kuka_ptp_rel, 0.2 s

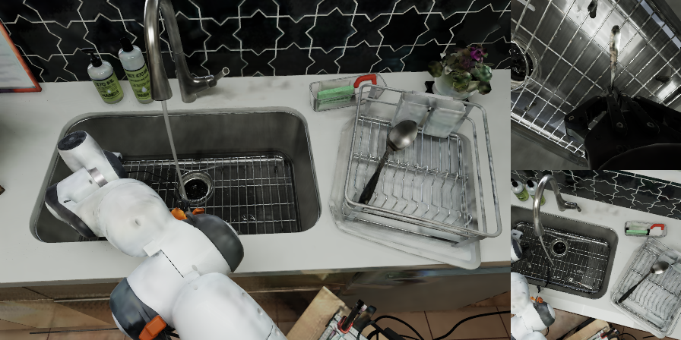R joints -5 68 0 -56 0 120 1, 66 752 45, -1 -8 -100, -99 12 0, 9. Camera 2 143 993, 40 36 -84, 67 -75 0

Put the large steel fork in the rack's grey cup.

PTP_REL {A1 -0.21, A2 -7.33, A3 -0.74, A4 -10.04, A5 -0.13, A6 4.10, A7 0.73}
GRIP(0.2)
